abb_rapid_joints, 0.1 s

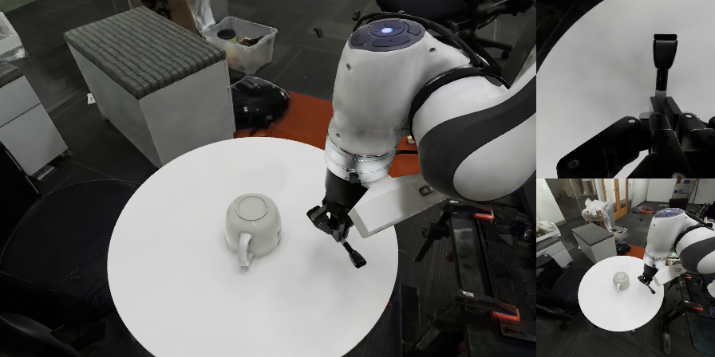R joints 4 4 4 -150 0 154 57, 433 60 119, 0 0 -100, 77 64 0, 9. Camera 468 417 610, 17 -67 -72, -97 -23 -2
MoveAbsJ [4.0,4.5,4.0,-149.5,-0.3,154.1,57.1], vmax, fine, tool0;
g_MoveTo 8.7;

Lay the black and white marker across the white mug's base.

MoveAbsJ [3.3,6.3,3.8,-146.0,-0.5,152.5,51.3], vmax, fine, tool0;
g_MoveTo 0.0;
